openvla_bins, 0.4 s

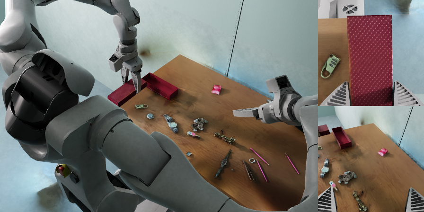R 316 6 1038, -22 -1 98, 94 -27 21, 119. L -123 -88 1375, 0 69 73, -74 -49 46, 73. Camera 983, 0 -70 -72

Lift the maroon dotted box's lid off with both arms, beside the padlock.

158 149 94 127 138 140 255 127 143 143 128 128 128 151
